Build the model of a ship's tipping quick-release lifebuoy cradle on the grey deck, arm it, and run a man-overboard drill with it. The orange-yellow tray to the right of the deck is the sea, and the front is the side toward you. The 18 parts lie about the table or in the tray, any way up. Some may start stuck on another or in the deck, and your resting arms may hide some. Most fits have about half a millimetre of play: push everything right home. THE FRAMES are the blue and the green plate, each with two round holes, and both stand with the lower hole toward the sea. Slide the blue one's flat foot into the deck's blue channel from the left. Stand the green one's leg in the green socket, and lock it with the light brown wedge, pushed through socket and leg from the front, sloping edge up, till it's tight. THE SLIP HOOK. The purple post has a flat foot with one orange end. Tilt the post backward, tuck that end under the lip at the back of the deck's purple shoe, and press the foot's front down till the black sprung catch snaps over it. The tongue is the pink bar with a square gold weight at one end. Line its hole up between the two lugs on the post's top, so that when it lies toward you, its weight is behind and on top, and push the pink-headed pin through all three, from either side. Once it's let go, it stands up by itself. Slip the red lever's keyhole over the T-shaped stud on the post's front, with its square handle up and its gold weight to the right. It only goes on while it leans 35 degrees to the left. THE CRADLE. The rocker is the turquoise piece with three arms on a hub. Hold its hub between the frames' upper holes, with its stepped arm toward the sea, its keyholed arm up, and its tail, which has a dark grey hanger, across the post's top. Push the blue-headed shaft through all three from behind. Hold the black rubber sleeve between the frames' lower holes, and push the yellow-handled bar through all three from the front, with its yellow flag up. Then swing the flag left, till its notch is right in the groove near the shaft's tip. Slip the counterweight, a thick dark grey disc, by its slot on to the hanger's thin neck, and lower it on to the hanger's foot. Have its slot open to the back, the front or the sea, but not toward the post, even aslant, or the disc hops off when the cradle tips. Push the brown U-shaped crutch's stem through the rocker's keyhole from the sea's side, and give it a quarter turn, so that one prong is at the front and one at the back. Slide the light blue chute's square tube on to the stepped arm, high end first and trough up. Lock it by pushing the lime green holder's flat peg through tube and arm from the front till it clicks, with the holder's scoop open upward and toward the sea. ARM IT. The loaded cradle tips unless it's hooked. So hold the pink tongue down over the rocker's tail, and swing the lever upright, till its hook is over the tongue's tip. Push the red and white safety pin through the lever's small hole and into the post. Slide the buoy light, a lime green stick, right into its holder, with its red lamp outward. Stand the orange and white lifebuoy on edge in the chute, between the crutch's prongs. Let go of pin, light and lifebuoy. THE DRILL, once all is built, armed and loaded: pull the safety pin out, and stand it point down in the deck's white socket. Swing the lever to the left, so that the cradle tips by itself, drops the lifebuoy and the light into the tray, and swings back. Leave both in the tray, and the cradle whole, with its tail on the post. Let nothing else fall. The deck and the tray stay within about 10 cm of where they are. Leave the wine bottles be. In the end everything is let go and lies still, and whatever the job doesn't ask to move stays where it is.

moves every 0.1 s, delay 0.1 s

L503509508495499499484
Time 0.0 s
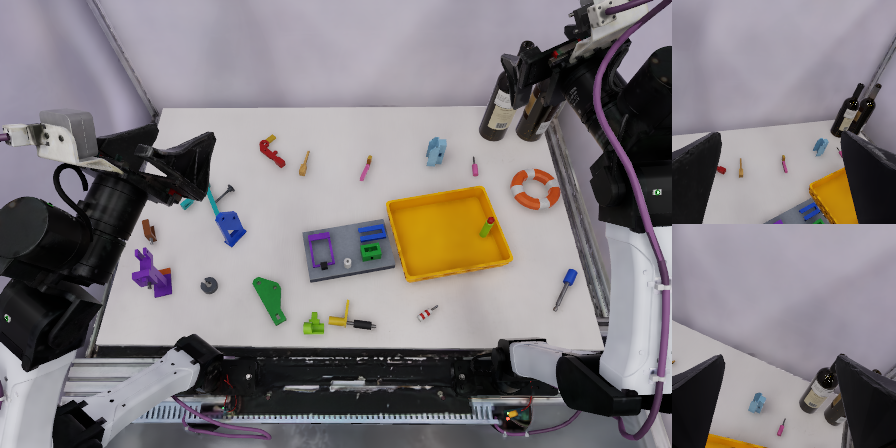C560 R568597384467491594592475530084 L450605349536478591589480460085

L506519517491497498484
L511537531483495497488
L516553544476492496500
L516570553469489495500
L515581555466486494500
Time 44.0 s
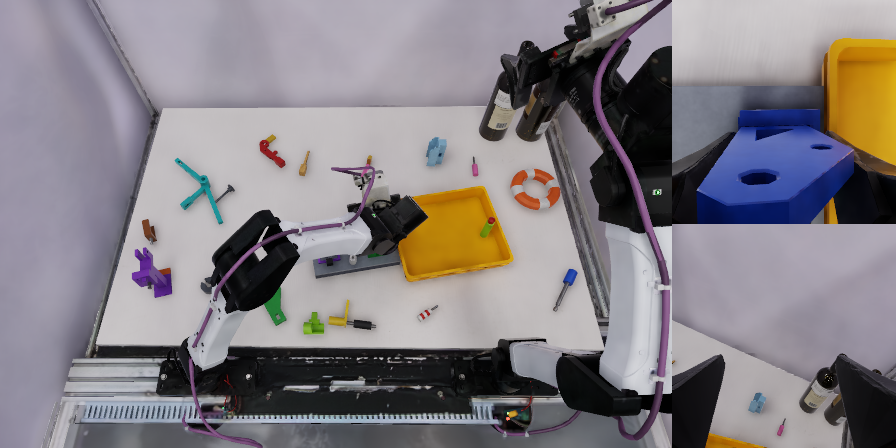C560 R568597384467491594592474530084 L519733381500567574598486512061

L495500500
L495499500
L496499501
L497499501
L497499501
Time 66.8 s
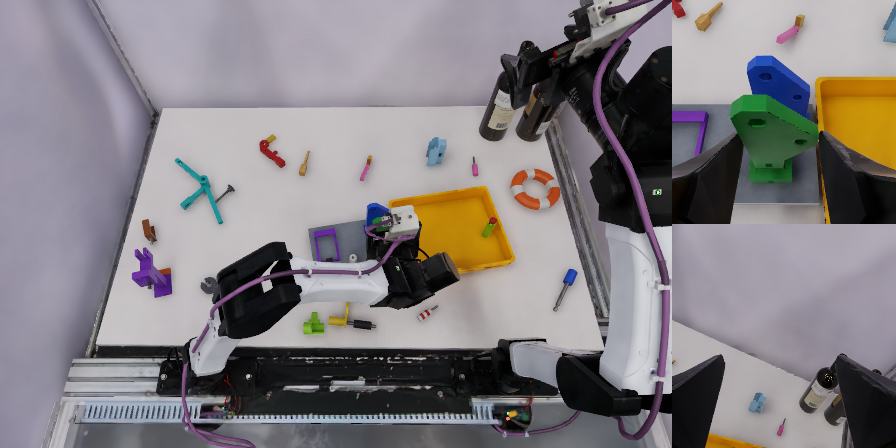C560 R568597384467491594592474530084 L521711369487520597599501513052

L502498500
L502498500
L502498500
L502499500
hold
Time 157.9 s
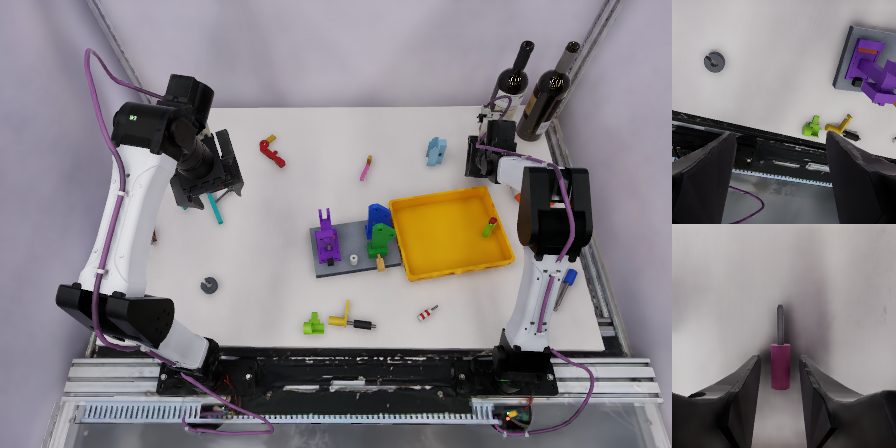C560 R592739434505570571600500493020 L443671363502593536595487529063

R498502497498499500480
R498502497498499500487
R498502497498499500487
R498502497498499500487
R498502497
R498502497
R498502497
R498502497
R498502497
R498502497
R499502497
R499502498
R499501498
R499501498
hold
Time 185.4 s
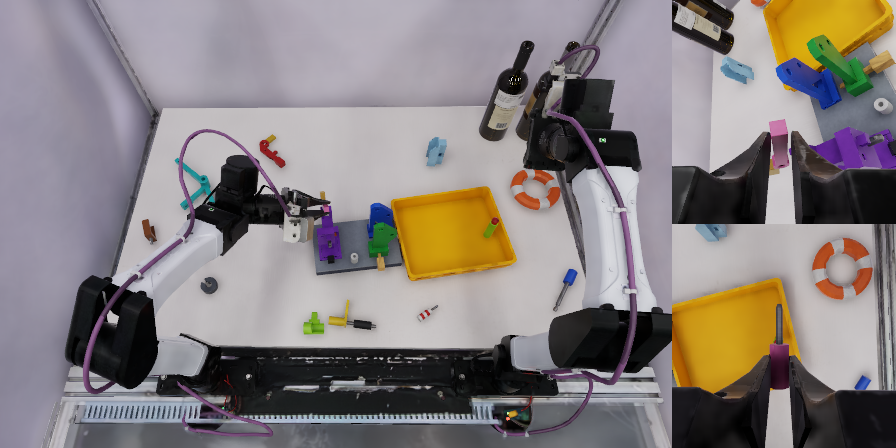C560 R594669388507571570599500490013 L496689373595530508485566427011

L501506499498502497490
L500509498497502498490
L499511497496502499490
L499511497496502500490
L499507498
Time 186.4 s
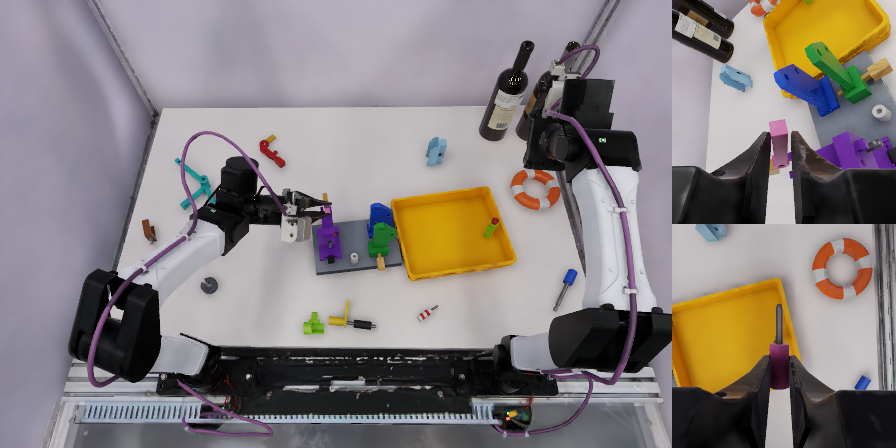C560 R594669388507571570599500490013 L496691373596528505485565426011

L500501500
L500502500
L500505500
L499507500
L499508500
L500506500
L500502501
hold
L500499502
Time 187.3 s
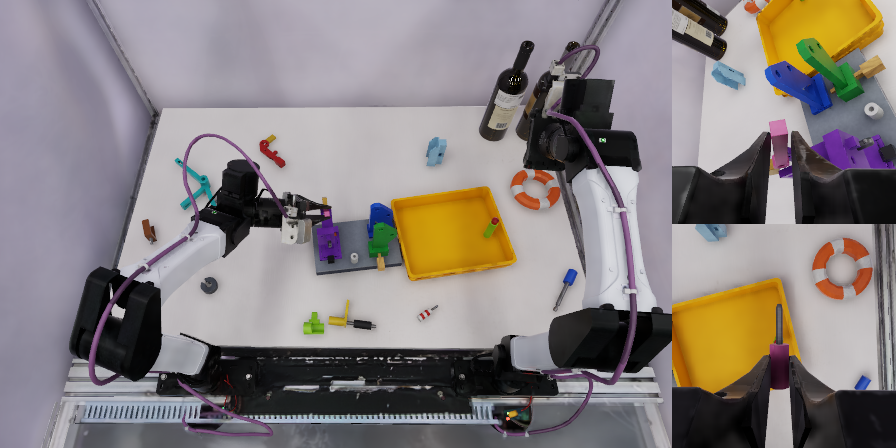C560 R594669388507571570599500490013 L496693372596529505485563424011

L500499502
L500499502
L500499502
hold
hold
hold
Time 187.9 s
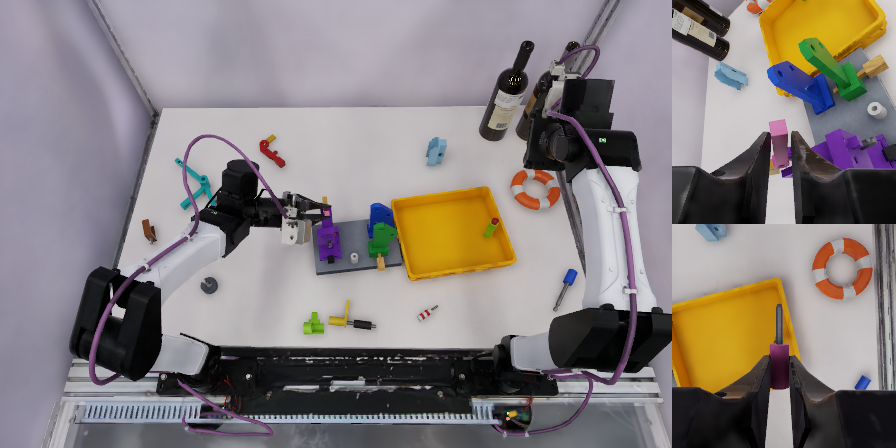C560 R594669388507571570599500490013 L496693373596528505485565425011

hold
L500502500
L500503499
L500505500
L500506501500499500490
L500505501
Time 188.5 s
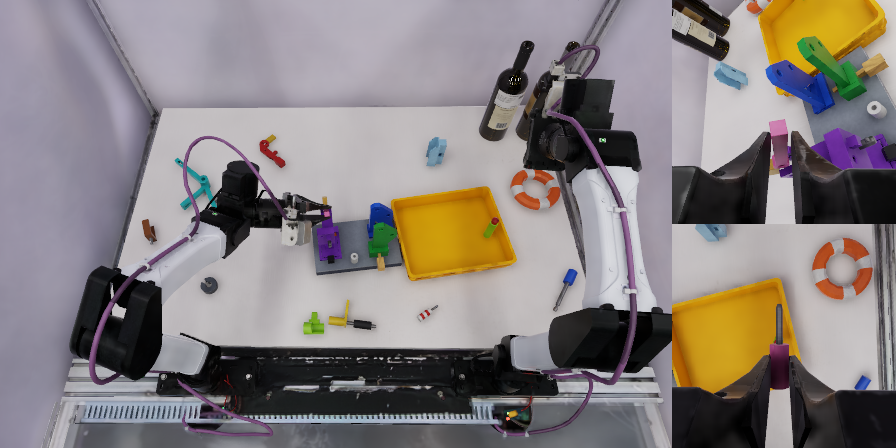C560 R594669388507571570599500490013 L496694373596528505485565425011

L500504501501499499490
L500501502
L500500502
L500499502
hold
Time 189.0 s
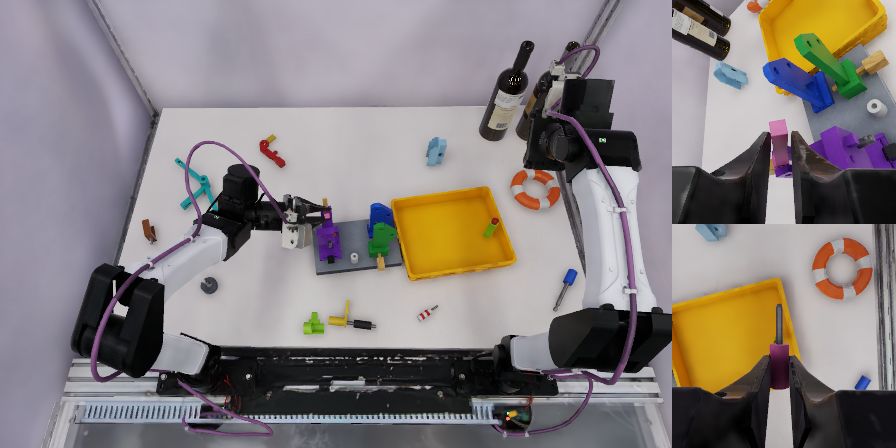C560 R594669388507571570599500490013 L496695373596528506485566427011

hold
hold
hold
L500502500
L500504499
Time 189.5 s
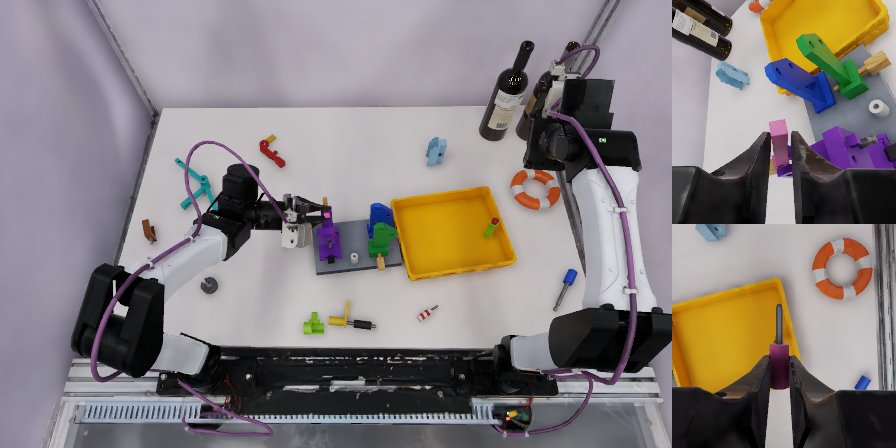C560 R594669388507571570599500490013 L496695373596527506486566426011

L500507499
L500508500
L500505501
L501503501
hold
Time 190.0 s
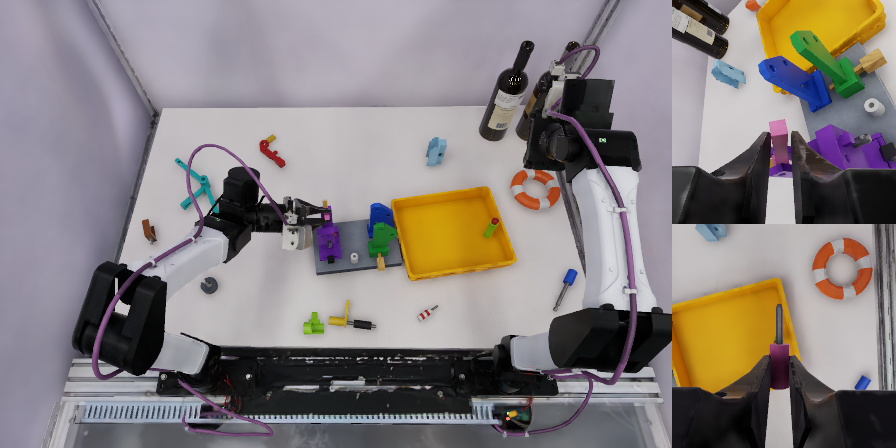C560 R594669388507571570599500490013 L496697373596527506486566426011

hold
hold
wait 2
R499489499
R499478497
R498461494
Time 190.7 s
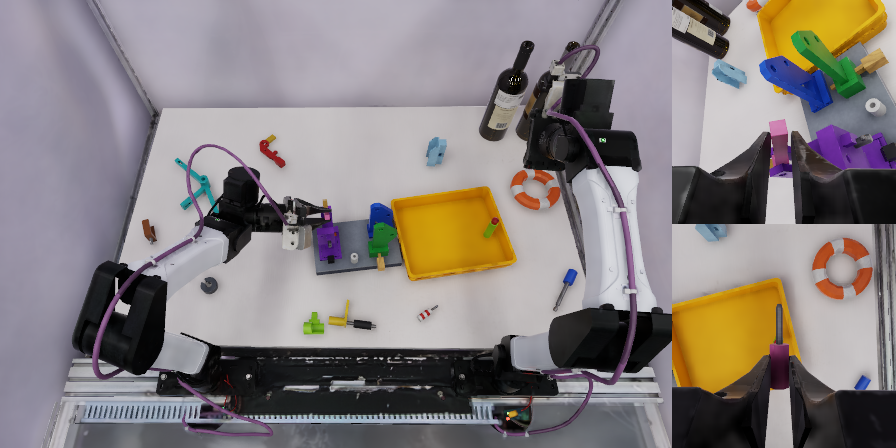C560 R594668388507571570599500490013 L496697373596527506486566426011

R497452491499499500490
R489464490496493500490
R482481490492488499490
R463510497487474497490
R447527507484462496490
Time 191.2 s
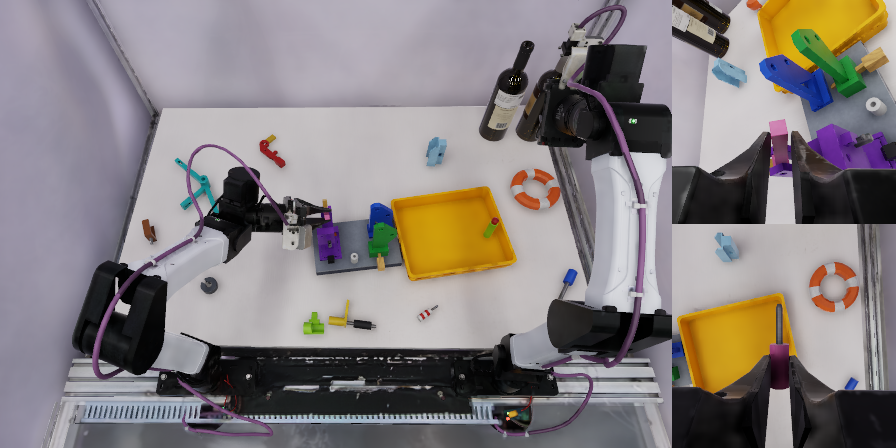C560 R591651388503568573600498497013 L496697373596527506486566426011

R431541514485451495490
R422545517487444495490
R418545513491441496490
R416545508494440498490
R415545501497441501490
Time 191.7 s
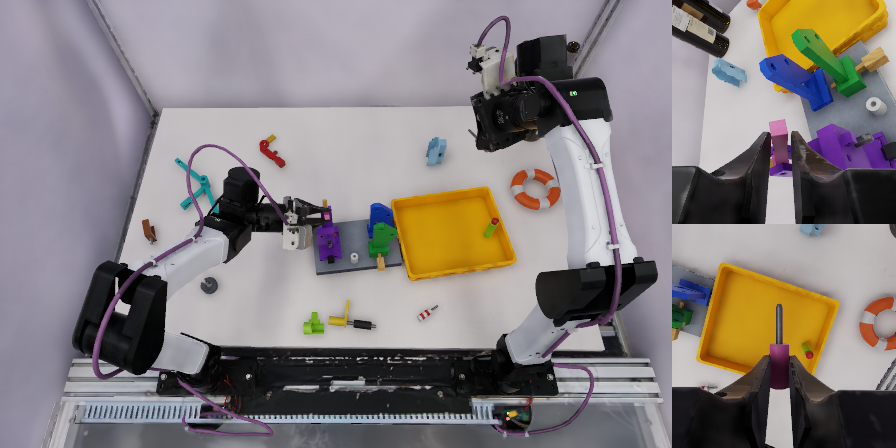C560 R561667395468579552582497557013 L496697373596527506486566426011

R414546497498441503490
R413546491500442506490
R412545487501443508490
R415546480501446511490
R418544475501449513490
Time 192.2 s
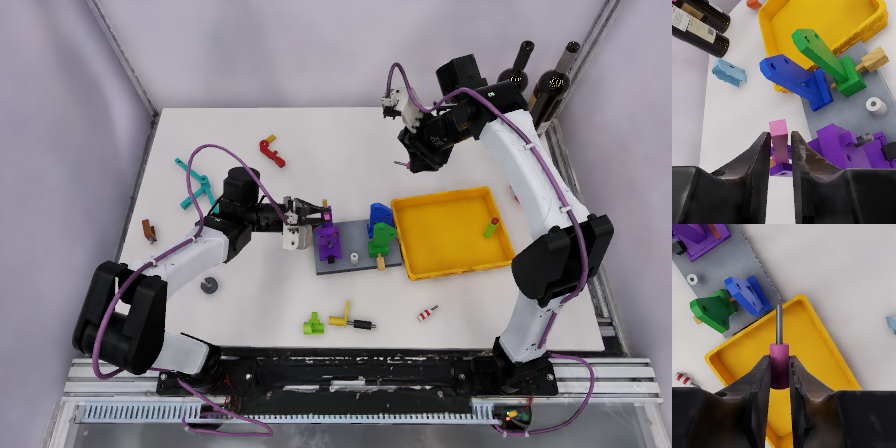C560 R527684391441579518529500596013 L496697373596527506486566426011

R429543474501457513490
R438541475501464513490
R458535483500478510490
R472530491500489507490
R483524496499495505490
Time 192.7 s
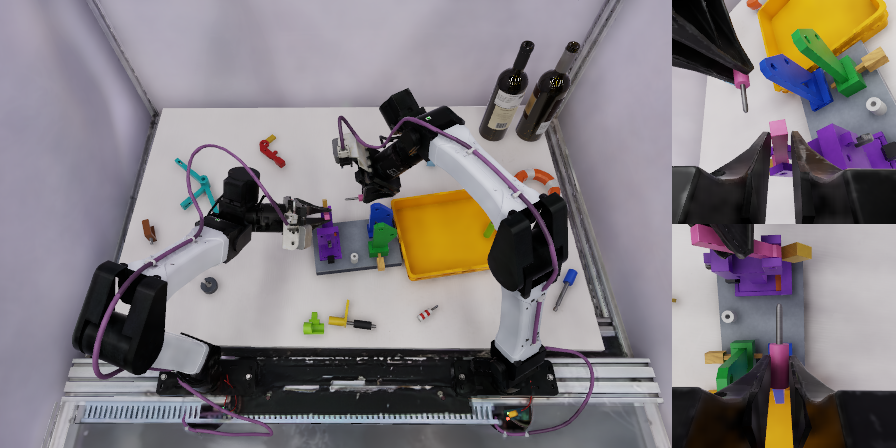C560 R506699383432573494490499600013 L496697373596527506486566426011

R487521498499498504490
R488514496498498503490
R489512494497498503490
R492507492496498502490
R494507492495499502490
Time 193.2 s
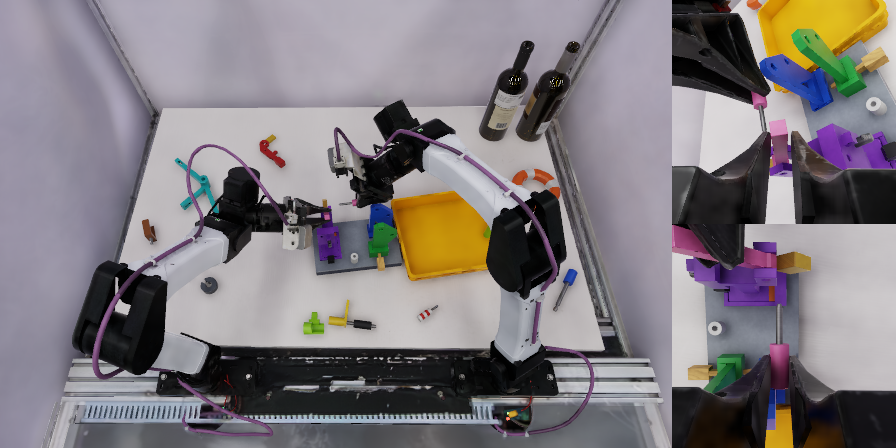C560 R504703384430571496490495599013 L496697373596527506486566426011

R495507491494499501490
R496507490494499501490
R496506490494499501490
R496506490494499501490
R496505490494499501490
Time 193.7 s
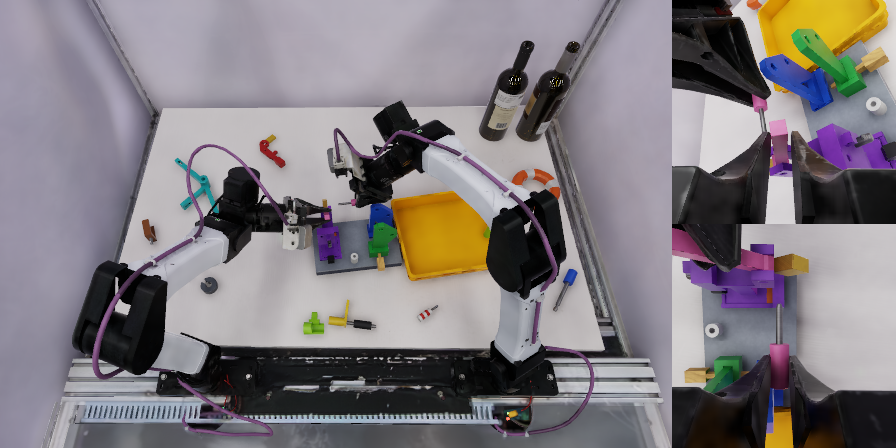C560 R503704384430571496490496599013 L496697373596527506486566426011

R497505492495499501490
R499504494496499500490
R500504496
R501502498
hold
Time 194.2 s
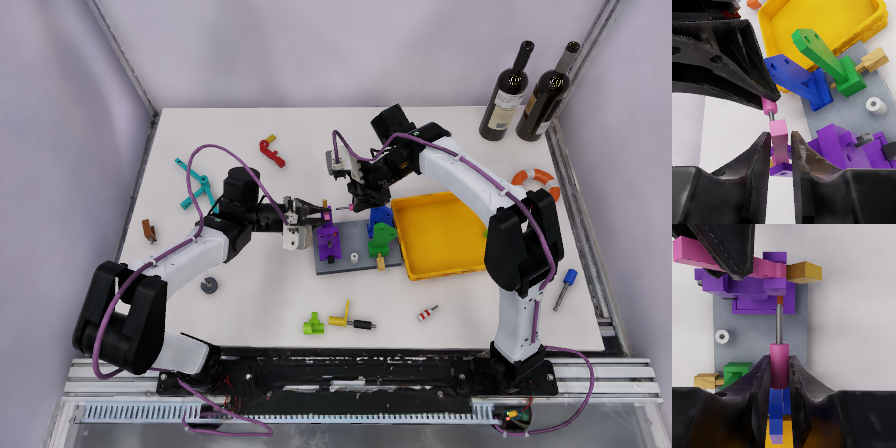C560 R502705382429570492489500599013 L496697373596527506486566426011

hold
R501498500
R500498501
R500498502
R500498502
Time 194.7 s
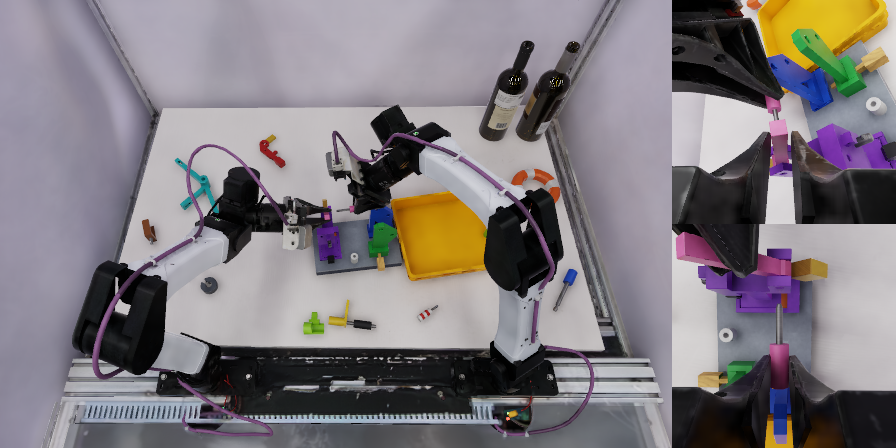C560 R503706381430571491488502599013 L496697373596527506486566426011

R500498502
R500498502
R500498502
R499498501
R498499500
R495498500
R493497500501500501490
R493497501
R494496502
R495496504
R496497504
R496498503
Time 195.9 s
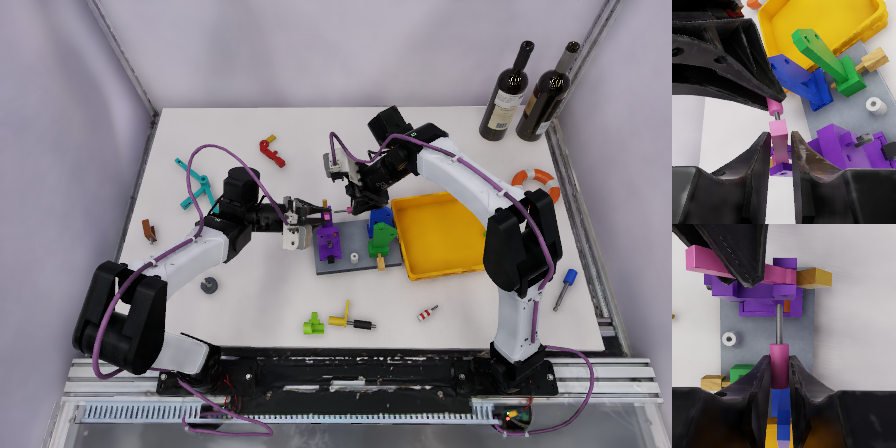C560 R501705381430570490488501599013 L496697373596527506486566426011

R497499503
R497499503
R497499503
R498499503
R499500503
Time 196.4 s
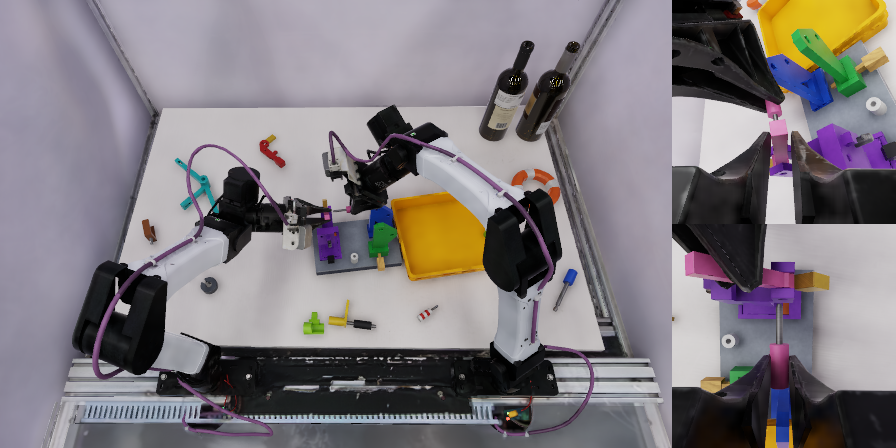C560 R501705381429570491488501599013 L496697373596527506486566426011

R500500502
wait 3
R499500500
R498500500
R496500500501500500490
R495500499
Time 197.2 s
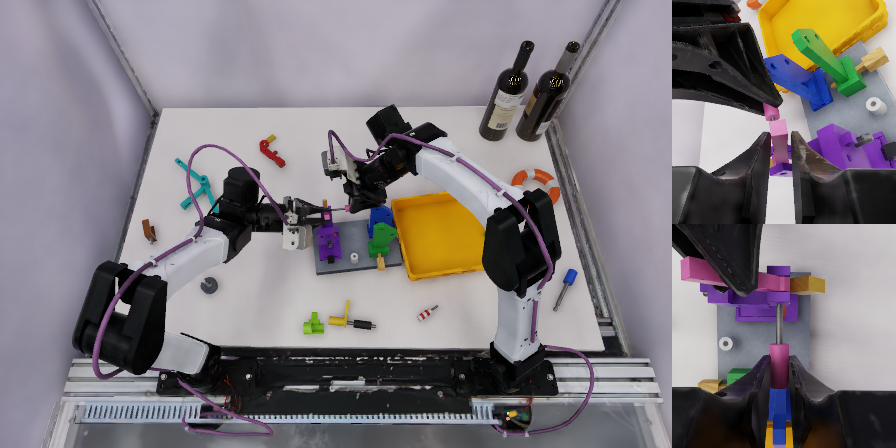C560 R500704382429570491488501599013 L496697373596527506486566426011

R495501499
R496501500
R497501500
hold
hold
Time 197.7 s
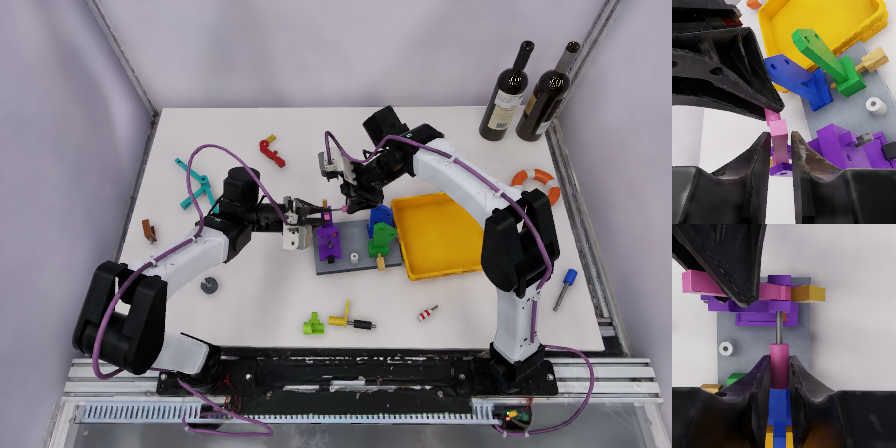C560 R499704381429570491488500599013 L496697373596527506486566426011

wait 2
R499500500
R498500500
R495500500
R493500500
R493500500
R494500499
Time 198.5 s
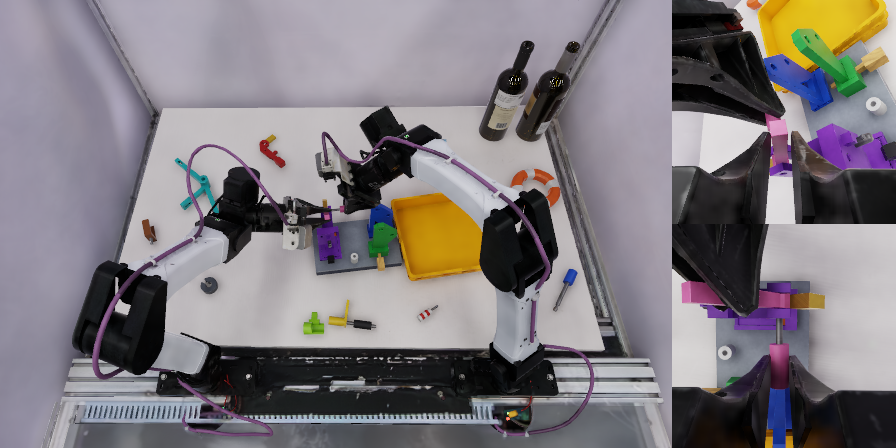C560 R497705381429570492488500599013 L496697373596527506486566426011

R496500500
R498500500
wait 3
R498500500
R496500500
R492500499
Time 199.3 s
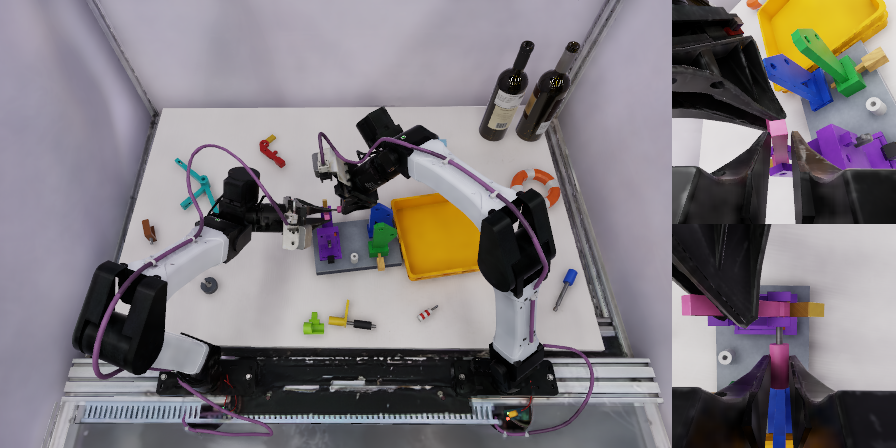C560 R496705381429570492488500599013 L496697373596527506486566426011

R489500499
R489500499
R491500499
R495500499
R497500499
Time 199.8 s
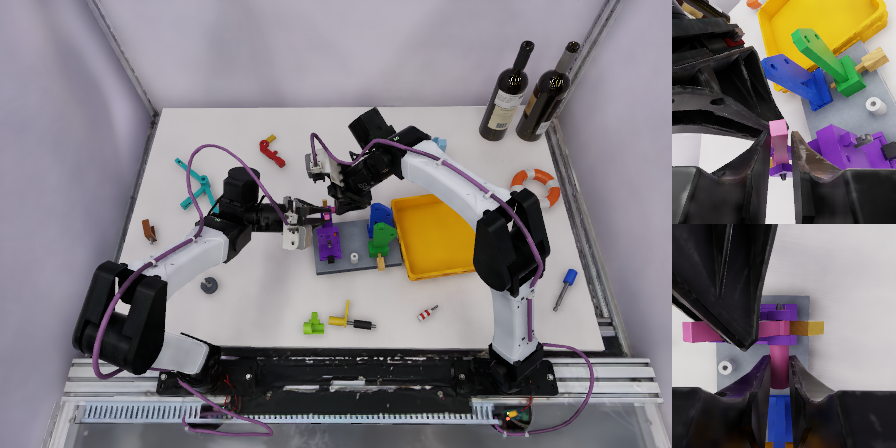C560 R493705381429570492489500599013 L496697373596527507486566426011

R497500500
R497500499
R497500500
R497500500
R497500500
R497500499
R497500499
R497500499
R497500500
R497500500
R497500500
R499500500500500500514 L500500500499500500514
R500500500500500500514 L500500500499500500514
R500500500501500500513 L500499500499500500513
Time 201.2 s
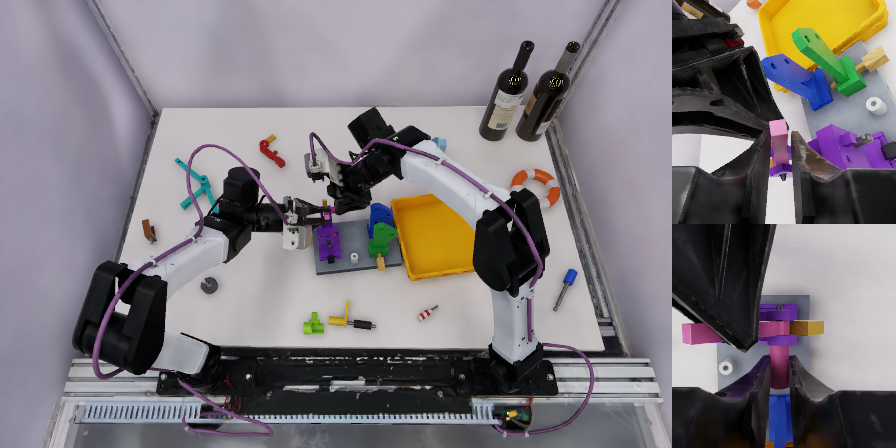C560 R491705380429570492488499599024 L496697373596527507486566426023

R506499501
R508498502
R508498502
R508498503
R508498502
R508498502
R507498501
R506498500
R506498500
R505498499
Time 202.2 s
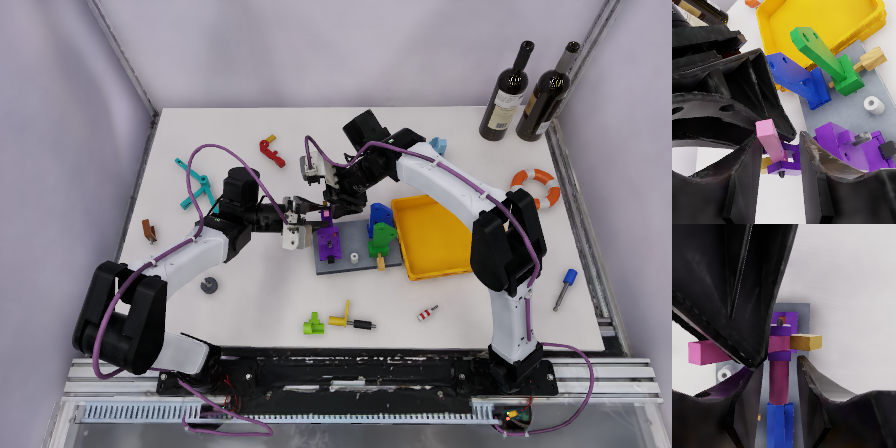C560 R490705380429570492487499599026 L495698373596528507486565425024

R505498499
R503498498 L500498501
R502498497 L500498501
R502497497 L500498500
R502498498
